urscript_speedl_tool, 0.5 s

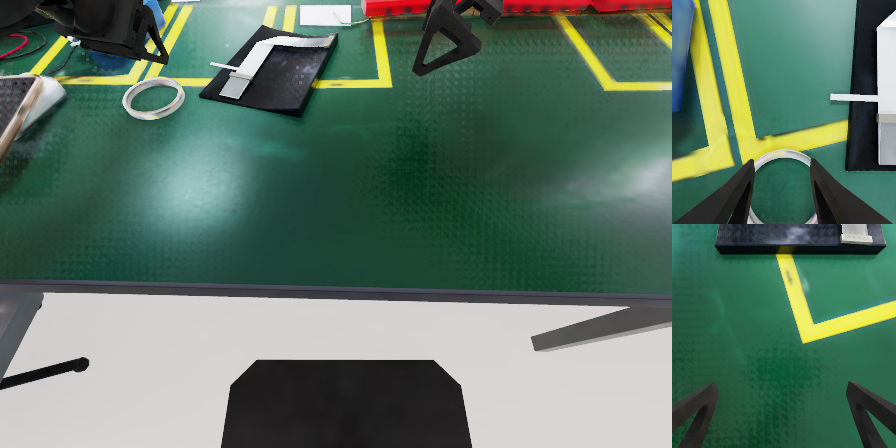R 123 229 411, -42 90 11, 27 1 96, 100. L -284 266 448, 12 88 47, 97 -1 -24, 43. Base. Camera 321, 0 87 50, 100 0 0

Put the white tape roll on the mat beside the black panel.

speedl(in_tool([0.002, 0.000, -0.002, 0.00, 0.01, 0.00]), a=5) # right
rq_move(0) # right
speedl(in_tool([-0.042, -0.046, -0.012, 0.03, -0.10, -0.03]), a=5) # left
rq_move(142) # left
set_base([0.000, 0.000, 0.000])
